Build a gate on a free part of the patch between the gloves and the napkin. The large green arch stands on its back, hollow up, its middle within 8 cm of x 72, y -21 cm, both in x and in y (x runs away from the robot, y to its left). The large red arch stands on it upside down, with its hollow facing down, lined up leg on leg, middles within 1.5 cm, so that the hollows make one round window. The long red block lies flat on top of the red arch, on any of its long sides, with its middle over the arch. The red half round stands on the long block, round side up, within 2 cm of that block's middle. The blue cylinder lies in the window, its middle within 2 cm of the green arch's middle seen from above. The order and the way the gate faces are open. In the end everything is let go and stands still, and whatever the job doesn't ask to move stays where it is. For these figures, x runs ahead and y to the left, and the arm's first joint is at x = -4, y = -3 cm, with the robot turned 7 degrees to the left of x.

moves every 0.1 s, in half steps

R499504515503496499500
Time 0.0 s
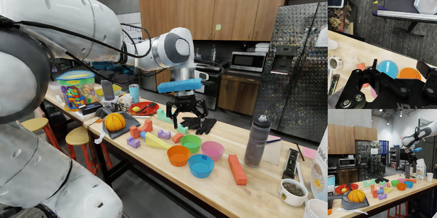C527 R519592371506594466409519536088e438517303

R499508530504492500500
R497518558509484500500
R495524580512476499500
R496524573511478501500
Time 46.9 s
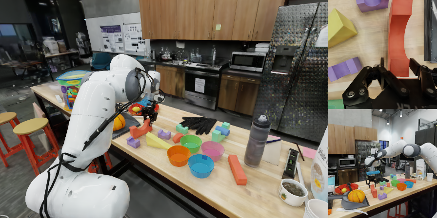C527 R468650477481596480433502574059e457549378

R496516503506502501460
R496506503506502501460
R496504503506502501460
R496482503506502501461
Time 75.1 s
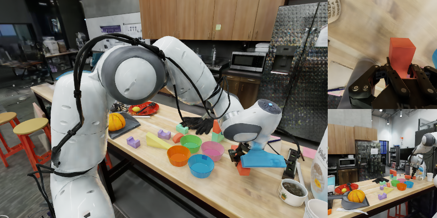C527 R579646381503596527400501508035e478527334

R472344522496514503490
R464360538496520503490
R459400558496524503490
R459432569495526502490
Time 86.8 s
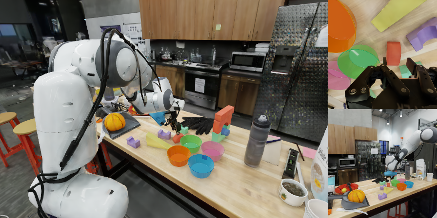C527 R513644446523597511458500591050e457524346

R502558501
R503558499
R504550497
R504542495
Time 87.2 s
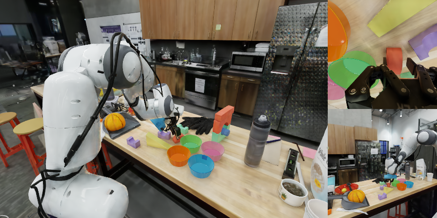C527 R513653447523597510458500591050e459527351

R505532494
R505524494
R505514494501502498460
R506506492501502498460
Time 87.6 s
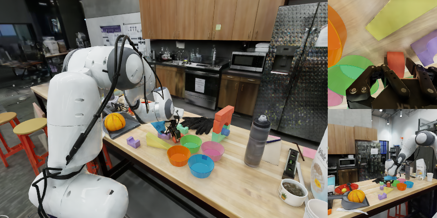C527 R513658447523597510458501591042e460528353

R505502494503500499460
R505500494502500501462
R505500494502500501464
R506500492500500500465
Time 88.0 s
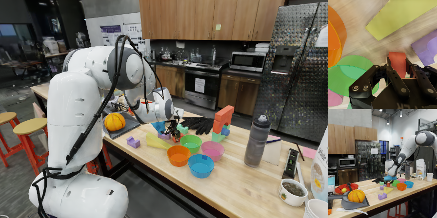C527 R513658447524597510458501591035e460528353

R503480493500500500465
R501460494
R498418495
R496382494
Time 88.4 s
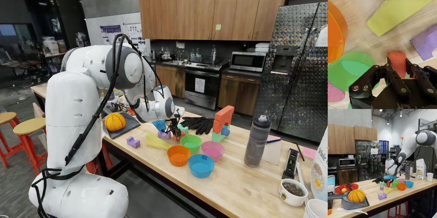C527 R514655447524596511459500591034e459528352

R498350490
R497334488
R508336488497494505490
R521344488497490505490
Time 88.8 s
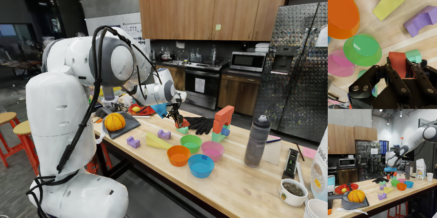C527 R517633448526596512459500591034e456522342

R550366488496486505490
R578386489496482505490
R588420491495482506490
R588448495495482506490
